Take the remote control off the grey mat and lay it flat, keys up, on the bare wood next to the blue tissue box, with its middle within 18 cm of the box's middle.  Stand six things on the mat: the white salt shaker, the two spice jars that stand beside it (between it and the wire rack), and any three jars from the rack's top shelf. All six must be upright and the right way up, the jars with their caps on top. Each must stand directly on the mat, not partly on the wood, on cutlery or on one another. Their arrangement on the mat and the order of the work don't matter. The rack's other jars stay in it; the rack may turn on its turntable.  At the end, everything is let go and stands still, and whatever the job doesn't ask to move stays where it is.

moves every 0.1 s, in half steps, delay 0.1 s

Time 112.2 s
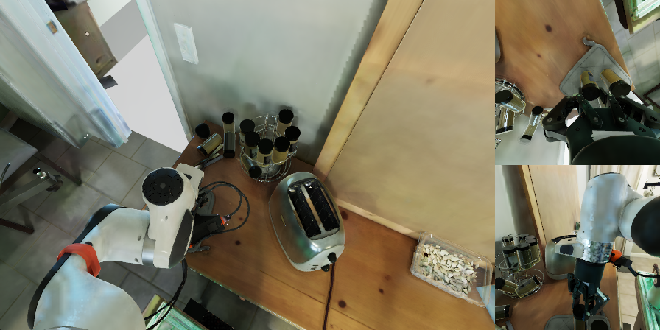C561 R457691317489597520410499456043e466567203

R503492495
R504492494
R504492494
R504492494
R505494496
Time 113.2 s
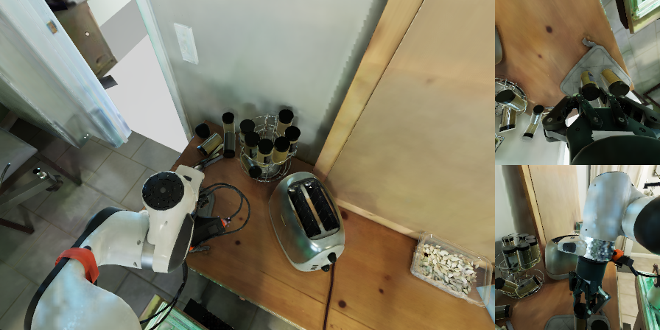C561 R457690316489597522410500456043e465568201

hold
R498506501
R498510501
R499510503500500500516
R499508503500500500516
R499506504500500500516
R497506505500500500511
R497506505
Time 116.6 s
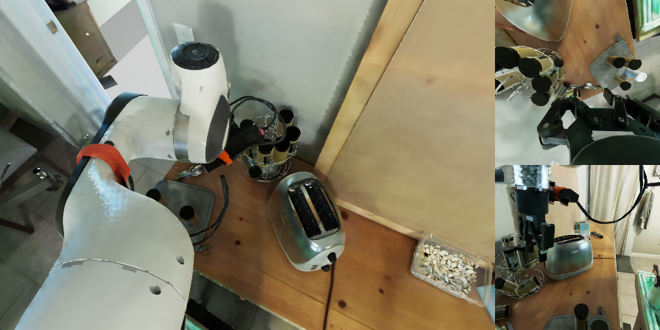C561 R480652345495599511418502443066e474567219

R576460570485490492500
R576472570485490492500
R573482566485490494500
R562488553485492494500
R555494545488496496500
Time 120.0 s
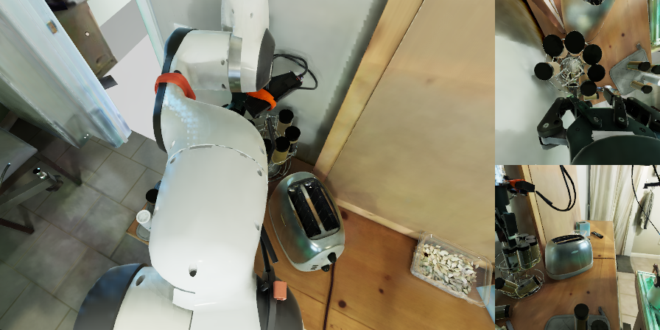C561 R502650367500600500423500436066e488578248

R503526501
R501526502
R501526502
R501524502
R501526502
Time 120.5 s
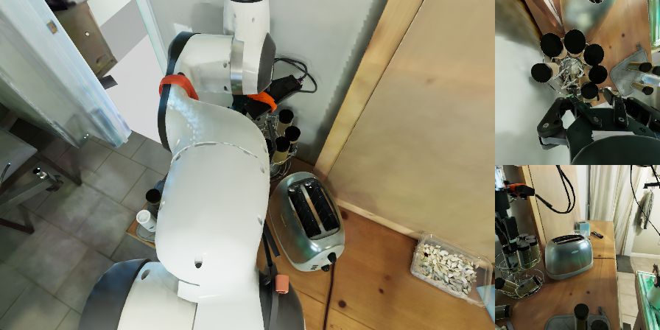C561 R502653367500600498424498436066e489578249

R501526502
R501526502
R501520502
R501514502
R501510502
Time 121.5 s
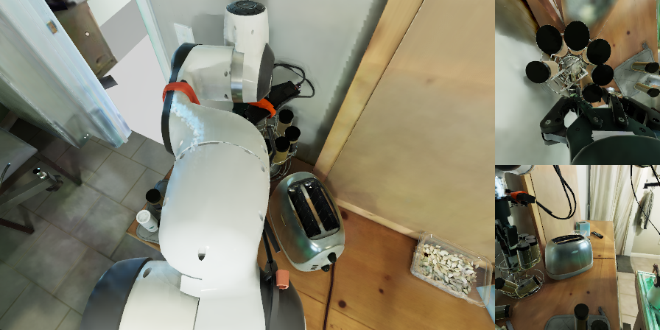C561 R502658368500600499424499435049e489579249

R502494493500500500460
R501494496500500500460
R499496498500500500460
R500498500500500500460
hold
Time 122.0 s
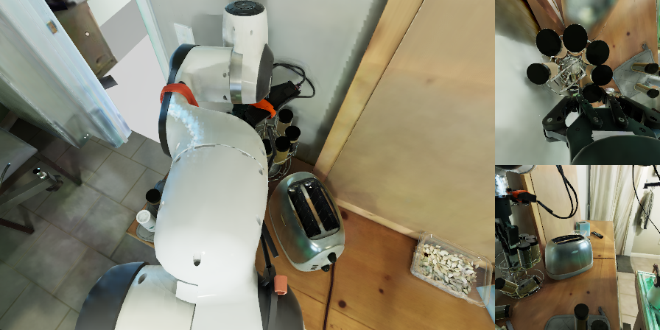C561 R502657367500600500425500434044e488578248

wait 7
R499484503
R499466503
R497438505
R497414503
R495400504
R495396504
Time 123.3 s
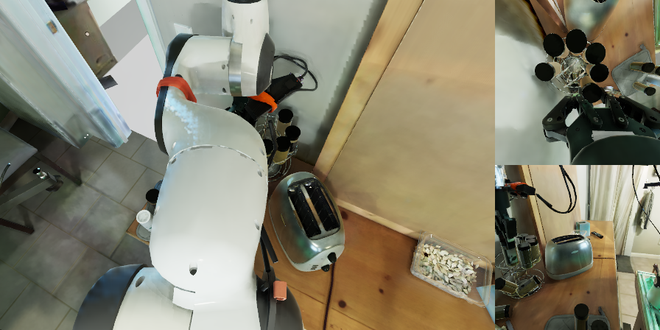C561 R502650368501600501424501434044e488577248

R483402506
R470410506
R444442502496496501490
R423472498496494501490
R413508487494494502490
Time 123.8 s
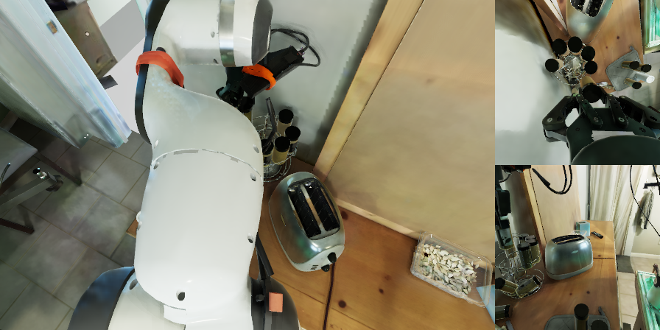C561 R498633368501600502426502433044e487577247

R413528474494494502490
R422542461496496501490
R425550453498498501490
R429552450501498502490
R427554446501498502490
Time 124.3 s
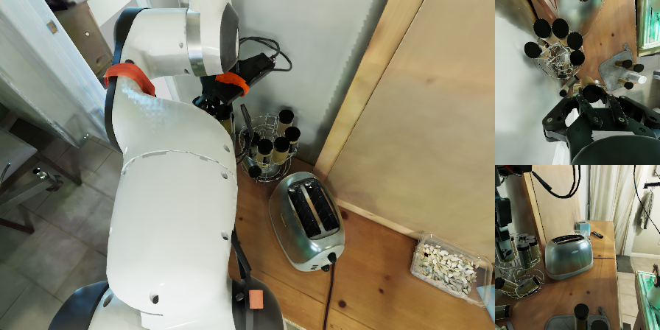C561 R484639364501600499431500427044e483575245

R429556446501498504490
R429556446503500503490
R429556446503500503490
R431556445503500503490
R429554446503500503490
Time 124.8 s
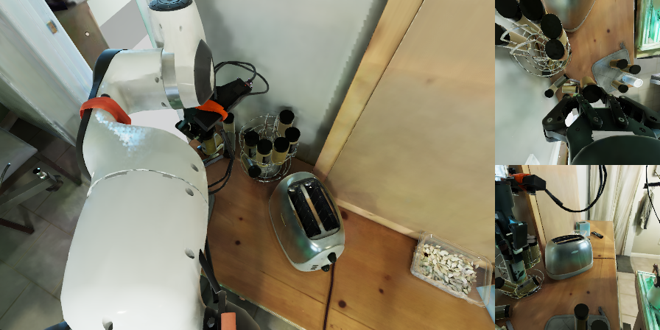C561 R473650356501600499436500424044e479572237

R430554448503500503490
R430554448501498504490
R430554449
R430552449501500504490
R431552451503500503490
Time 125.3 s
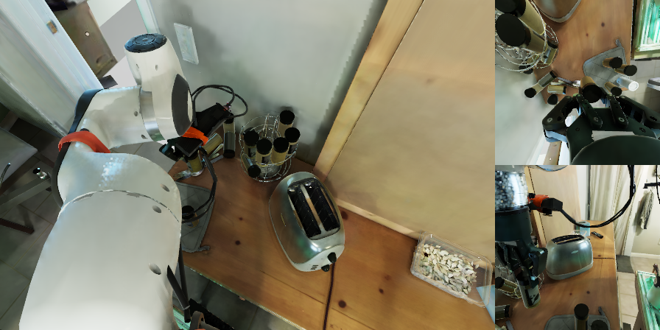C561 R461662348502600498440500420044e476570232

R433552451503500503490
R434554453503500503490
R439560457503500503490
R445566461
R459568472502504506490
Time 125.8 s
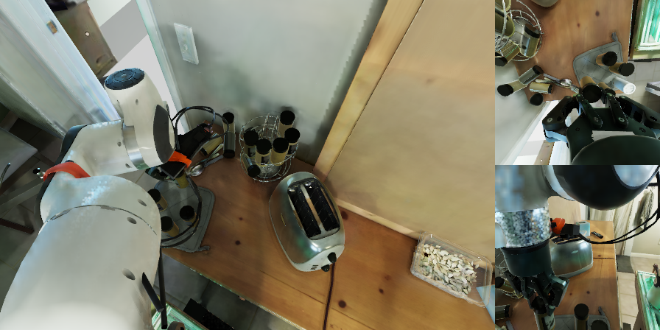C561 R450673340502600499445500417044e473569229

R473564482502506506490
R480558492501508504490
R483538499501508504490
R484534503501508504490
R485530507501506504490
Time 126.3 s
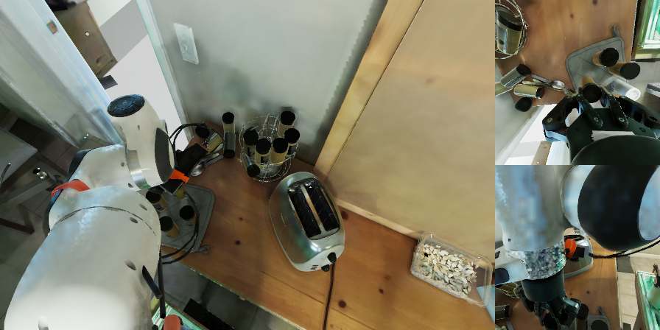C561 R447684336501600499445500416044e473569230

R487530506501506502490
R487528506501506502490
R490524508501506502490
R490522508502506499490
R490522508502506499490
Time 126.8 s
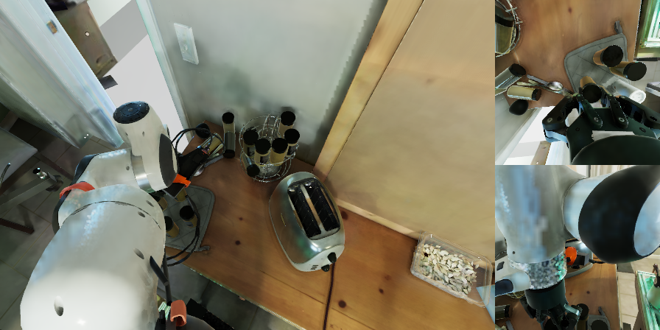C561 R447689336500600499445499416044e473570232

R490522508502506499490
R490520508502506499490
R492514507502506499490
R492508509502506499490
R492504509502506499490
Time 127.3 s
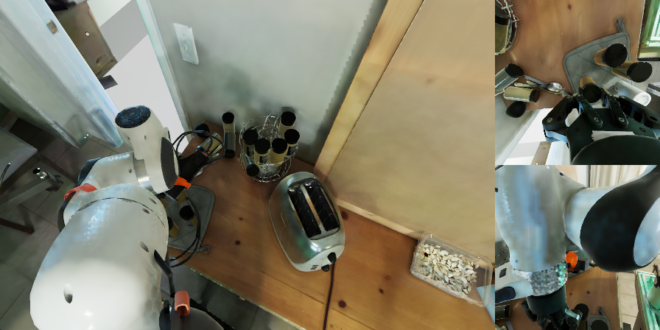C561 R446692336500600499445499416044e473571233

R492504509502506499490
R492504507502506499490
R492504507
R496502506
R499500504
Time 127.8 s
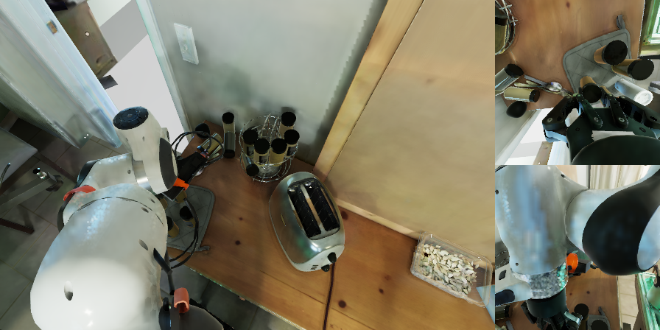C561 R445692336500600500443500418044e473571234

R502498506
R501498504
R499498504
R499498503
hold
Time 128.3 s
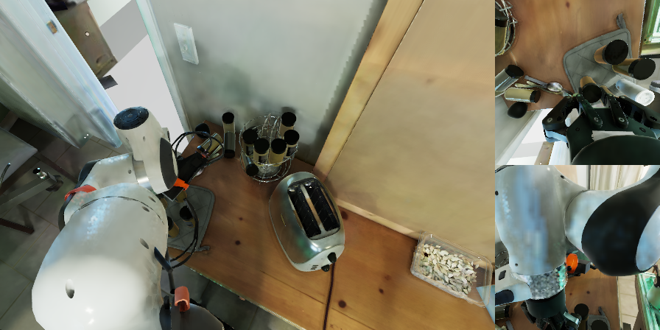C561 R446692336500600500443501418044e473571234

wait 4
R499504498
R499506498
R500506500498500501516
R500504500498500501516
R500502500500500500516
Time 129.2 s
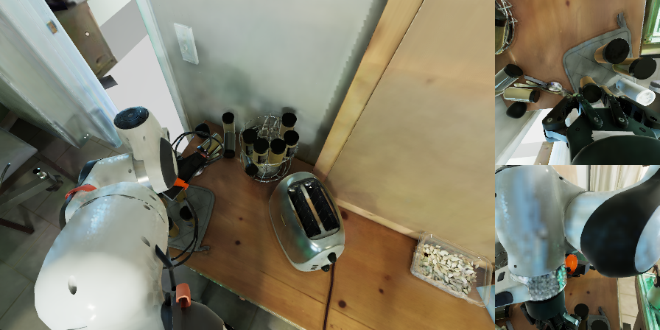C561 R445693337500600500443500418046e474571235

R500500500500500500511
hold
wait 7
R501480497
R501460497
R506434500
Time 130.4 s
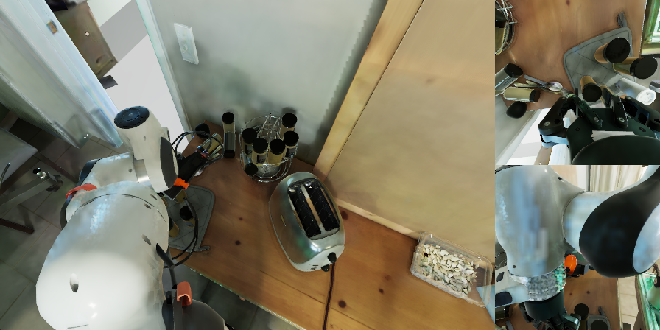C561 R445692337500600500443500418060e474571235

R512412498
R528408503
R542410507
R554422511
R560430516496498506500
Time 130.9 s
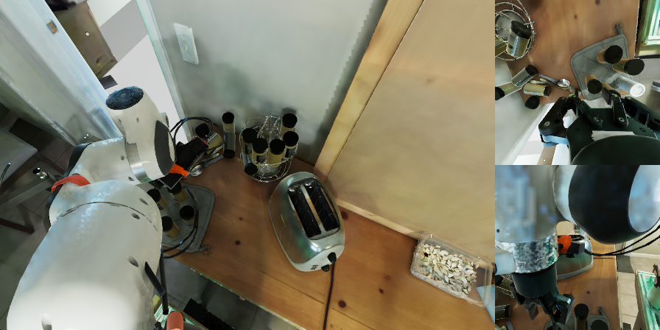C561 R450679340503600502442503419060e473570230

R561436518496498506500
R559438520496498508500
R558438521496496508505
R558436521496496508505
R556436521496496508505
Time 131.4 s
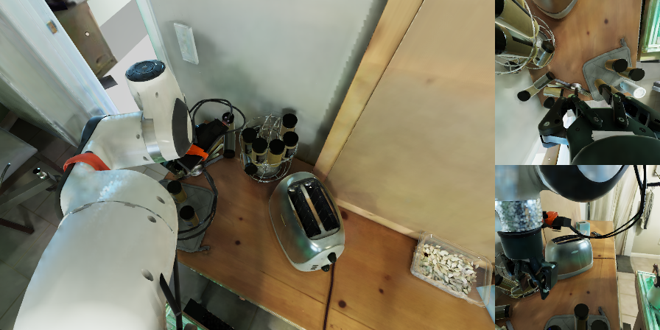C561 R463668346503600502441504419063e475569230

R554438524494496508500
R554440524494496508500
R554442528494496508500
R555446532496494508500
R556446534496494508500
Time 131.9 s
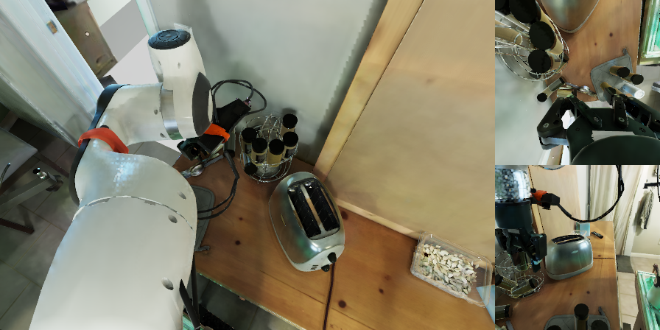C561 R475657350503600501441503420066e477570231

R560454535496494508500
R567458537496494508500
R571470537496494506500
R568480534496494506500
R554490528495494504500
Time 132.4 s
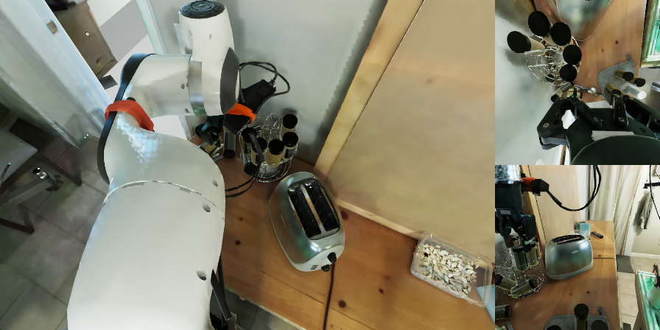C561 R488649356502600501440502420066e481571235

R544496523497494503500
R536500520497494503500
R533500516497492503500
R530498513497492503500
R525498511497494503500
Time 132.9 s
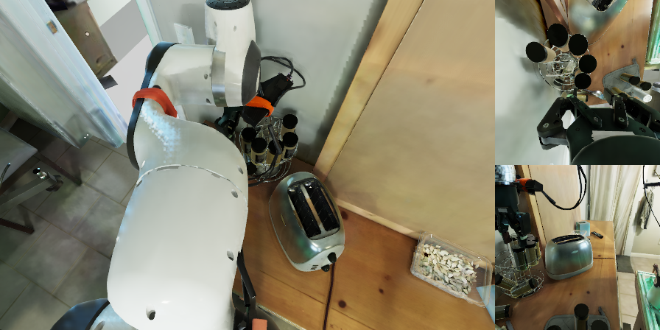C561 R497649360502600501440502420066e484573240

R517496507497494503500
R515496506497494503500
R515498506497494503500
R517498507499494503500
R519498506499492503500
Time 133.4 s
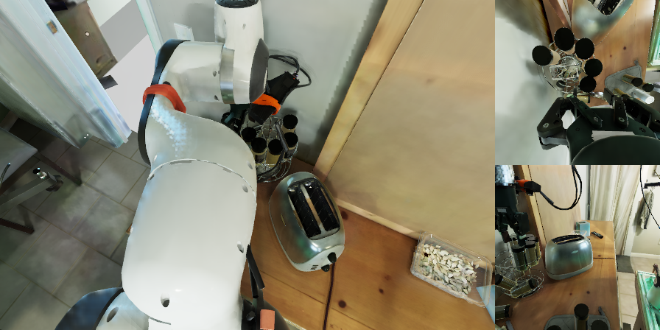C561 R500650362502600501440501420066e485574242

R514498504499492503500
R508496504499494504500
R503496503499494504500
R501496502499494504500
R501496502499494503500
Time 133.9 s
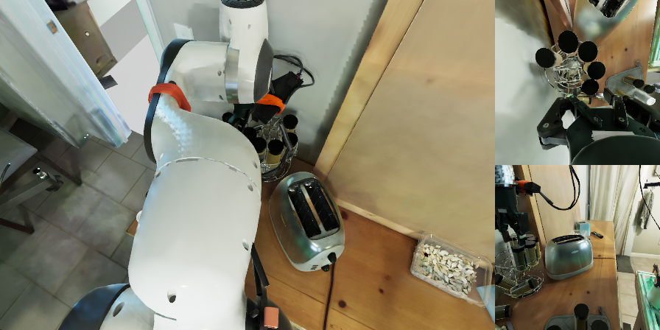C561 R502650362502600500440501420066e486575243

R501496502499494503500
R501496502499494503500
hold
hold
R494500500
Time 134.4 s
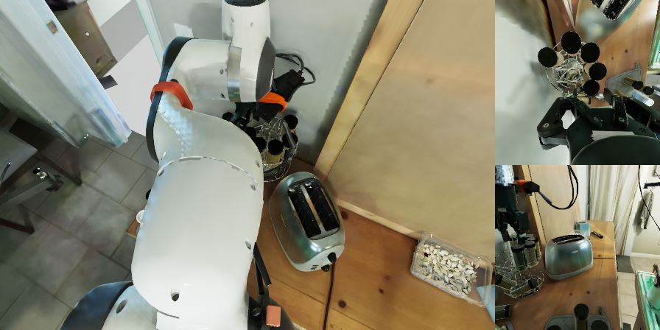C561 R503650363501600500443501418066e487575243

R494500500
R496500499
hold
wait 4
R500500494499498503500
R504500486499494503500
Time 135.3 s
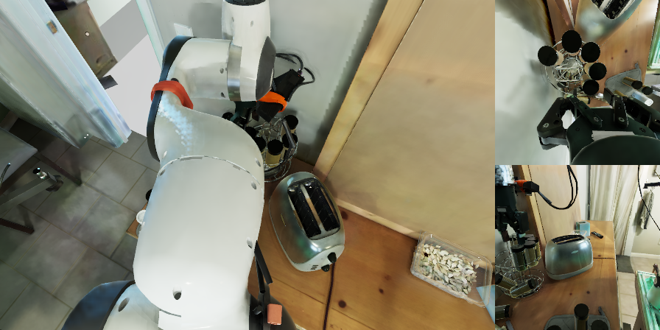C561 R503650363501600500443500418066e487575243

R504508488501494502500
R505516490
R501524491
R499530492
R499530496
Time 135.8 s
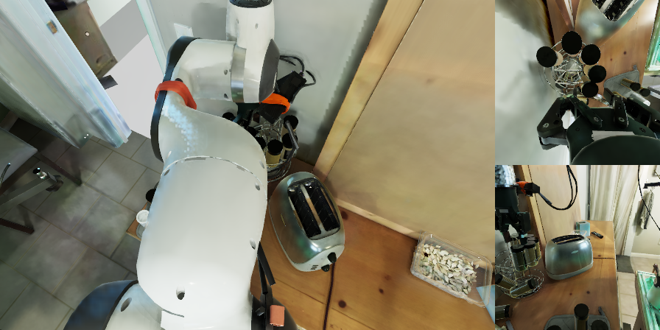C561 R503651361499600498445498417066e487575243

R500528500
R501526502
R501526502
R501526502
R501522502
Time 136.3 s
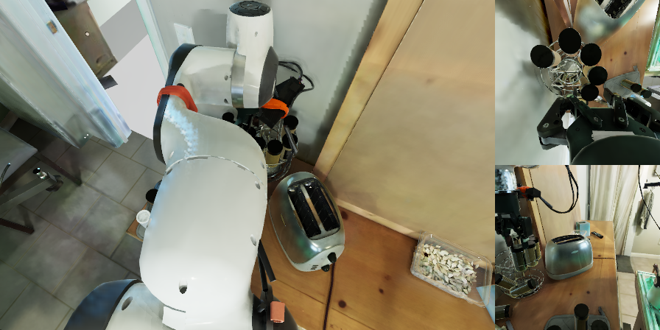C561 R503655361499600498445498416066e487575243

R501516502
R503512501
R503510501
R502506499504500499460
R501502496502500499460
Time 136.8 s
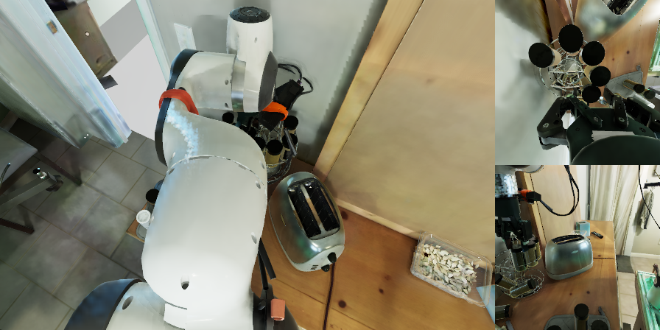C561 R503657361499600499445499416064e487575243

R501498496502500499460
R500494494502500499460
R501494496500500500460
R501496496500500500460
R499498498500500500460
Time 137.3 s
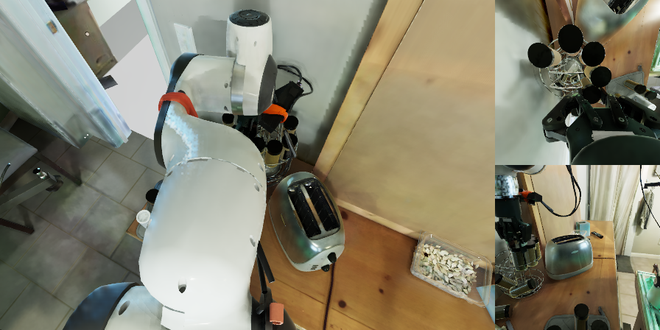C561 R503657361500600500445500416044e487575243

hold
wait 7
R501482502
R499464503
R497434505
R497412505
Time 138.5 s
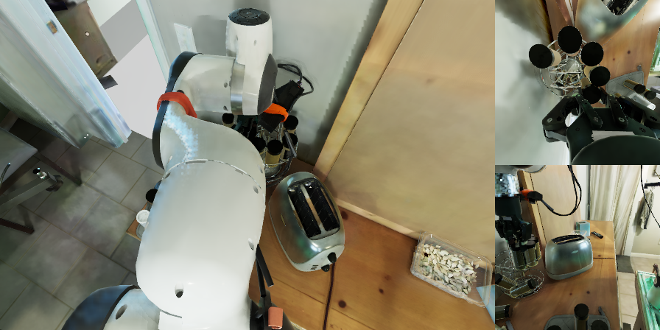C561 R503655361500600501445501416044e487574242

R495398504
R493394504
R478402499
R466410494
R446446482
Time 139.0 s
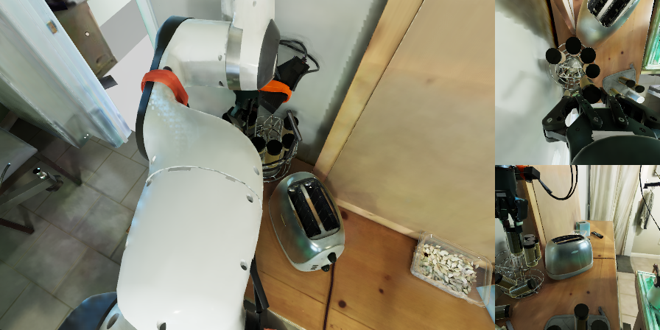C561 R502638361500600502445502416044e486573240

R431476470
R427514459
R430540449495504497490
R438558447495506497490
R443566449499506496490
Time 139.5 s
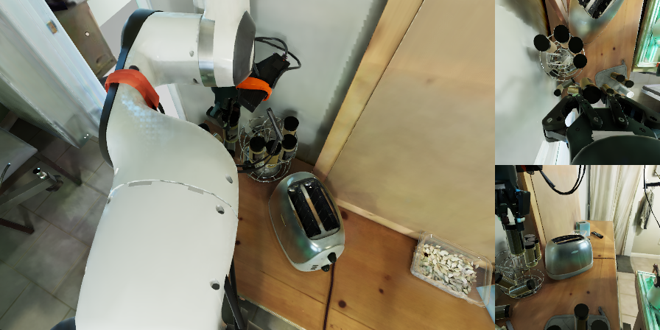C561 R490636356499600500448499415044e482572236

R448570452501508497490
R450570451501508497490
R450570451501508497490
R450568451501506497490
R450568451503506497490
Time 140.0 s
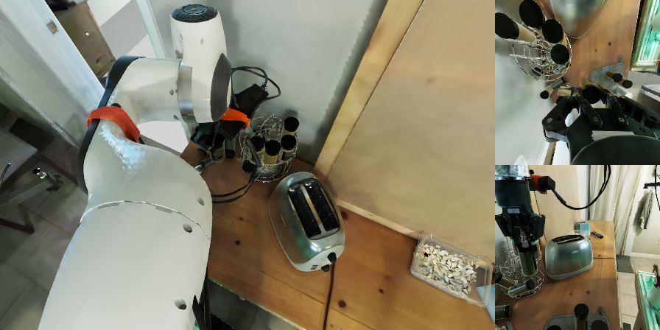C561 R480650348498600499448498415044e478569229

R448568452503506497490
R448568452503506495490
R449566454503506495490
R449568456501506497490
R450568458501506497490
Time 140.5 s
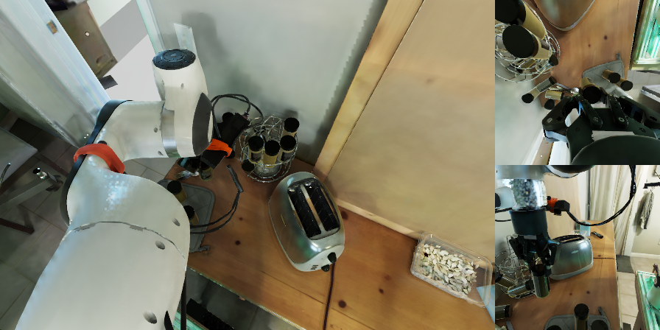C561 R471664340499600499448498415044e475568224

R456572462501506497490
R460576467503506497490
R471576476503506497490
R480570484503506497490
R487560492
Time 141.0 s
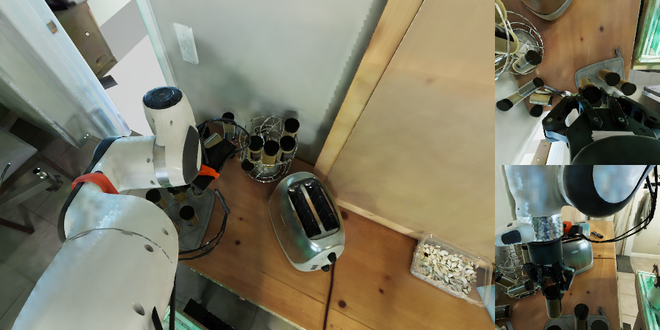C561 R464678334499600499447499415044e473568223

R490550501
R492542507
R491536509
R493532511
R493526511
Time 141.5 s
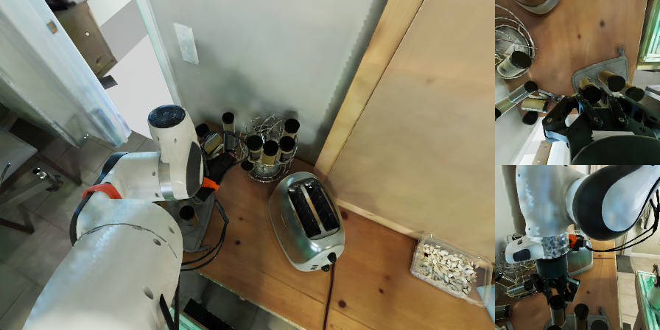C561 R463687332498600500446499416044e474568225

R493524511
R495522510
R495524510
R495520510
R495516510
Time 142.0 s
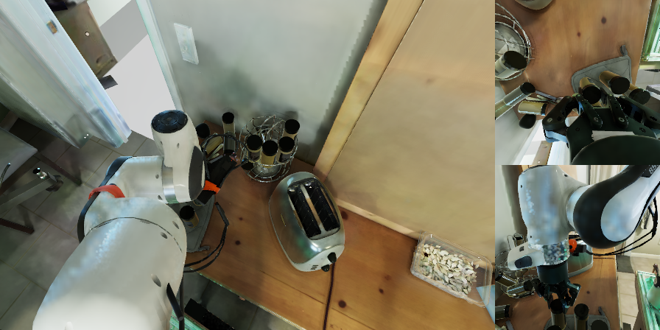C561 R463690332498600500446499416044e474569227

R495510510
R495506510
R495504510
R495504510
R495504510
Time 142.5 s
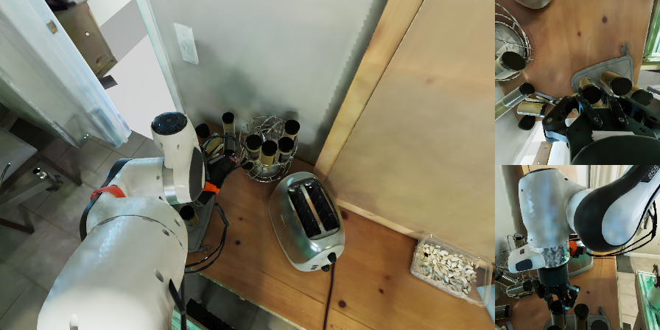C561 R463692332499600500446499416044e475569228

R495502510
R499500509
R501498508
R500498506
hold
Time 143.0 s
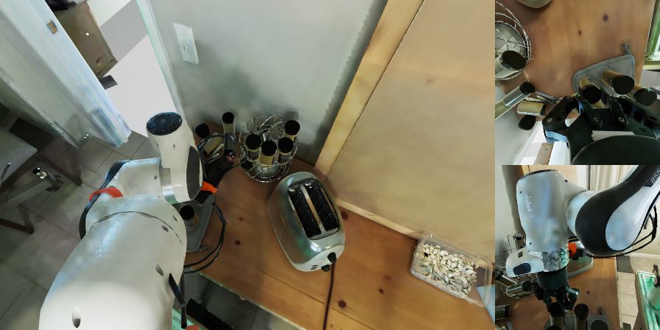C561 R462692333500600500445501416044e475569229

hold
hold
R503498497
R503498497
R503498497
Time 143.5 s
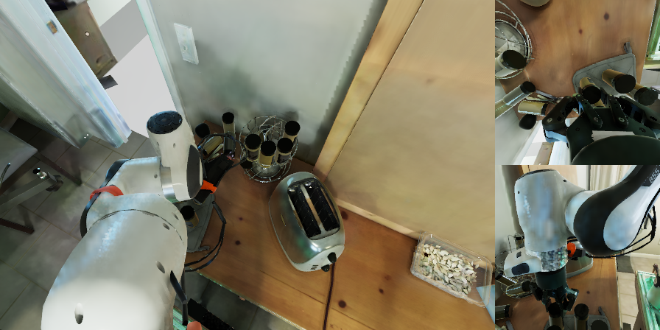C561 R462692334500600501445500416044e475569229

R503498497
R503498497
R503498497
R503498497
R503498497
R501498496
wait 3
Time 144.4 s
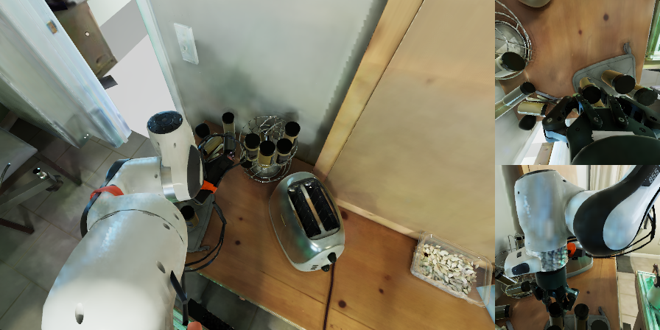C561 R463692333500600500445500416044e475569229

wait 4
R500502500
R500506500
R499506498500500500517
R499506498500500500517
R499506498500500500518
R499506498500500500512
R499506498
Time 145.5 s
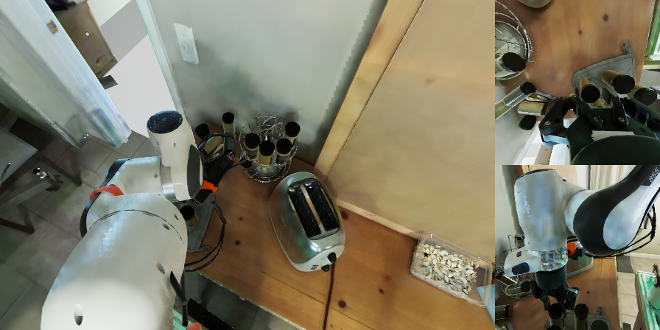C561 R463692333500600500445500416060e475569229

R499506498
R499506498
R499506498
R500506500
R500506500
R501504502
hold
R499480503
R499458504
R499430504
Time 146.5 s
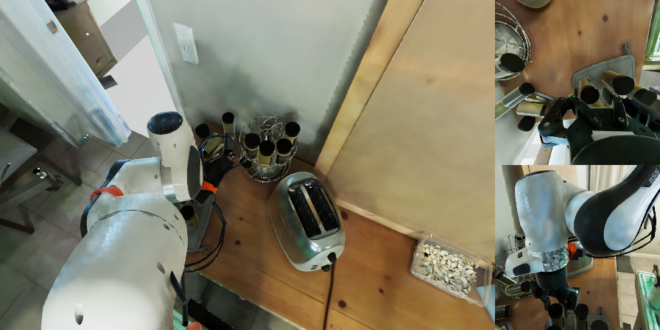C561 R463692333500600500445500416062e475569229

R500406500
R499392498
R496388495
R494404494497498505500
R494422494498498507500
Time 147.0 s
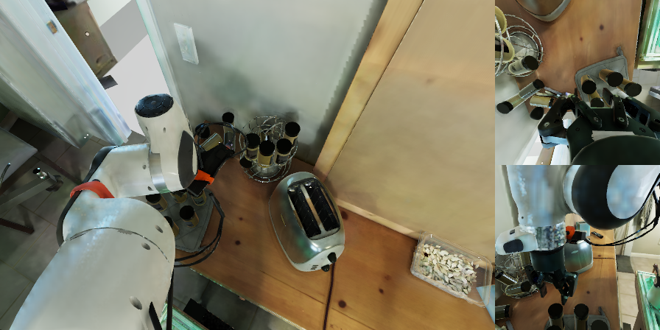C561 R463678334503600501445502417062e473568223

R494450494498498507500
R494470496497498509500
R492482496497498509500
R492486496496496508500
R492486496496496508500
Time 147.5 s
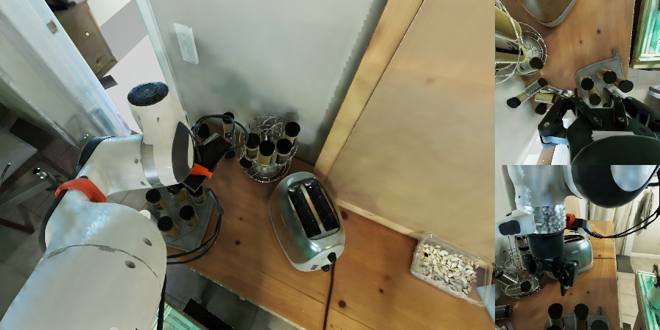C561 R464672334503600501444503417062e472567219

R491486497496496508500
R493488498498498507500
R496490499
R498496501
hold
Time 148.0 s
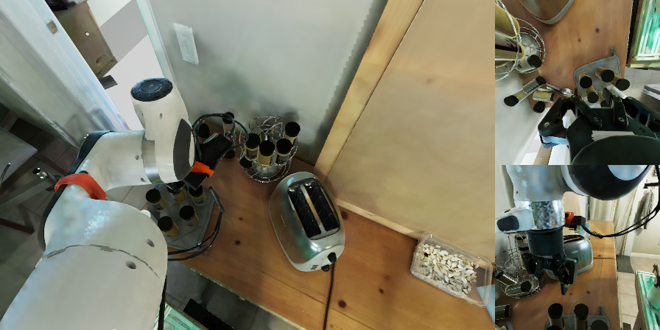C561 R463670334500600500446500416062e472567219

hold
hold
hold
hold
hold
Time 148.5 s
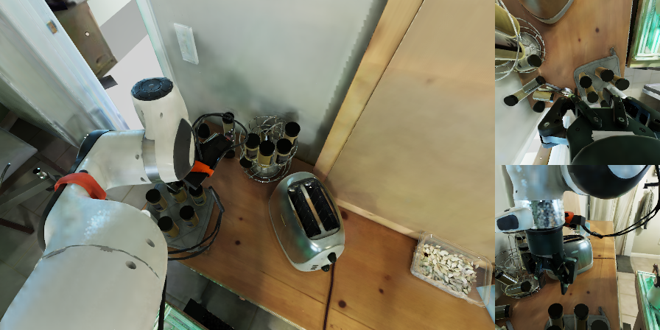C561 R463670334500600500446499416062e472567219

hold
hold
hold
hold
hold
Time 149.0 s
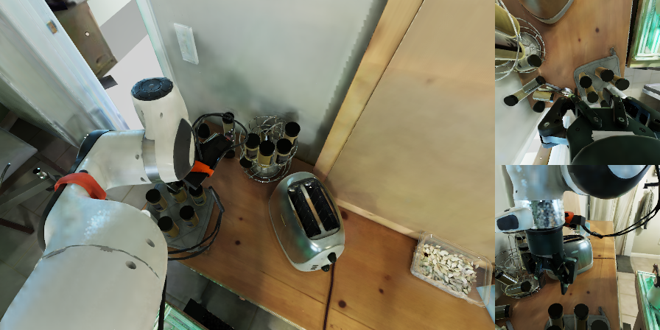C561 R463670334500600500446499416062e472567219

hold
hold
hold
hold
hold
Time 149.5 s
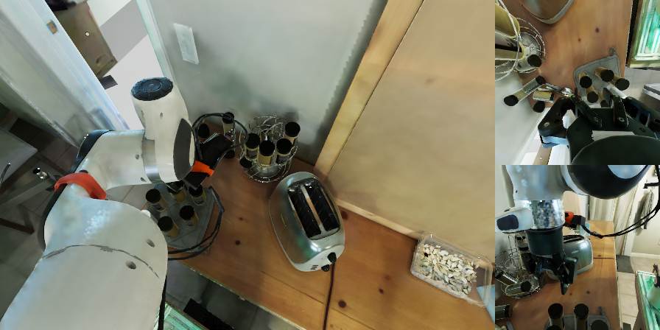C561 R463670334500600500446499416062e472567219

done
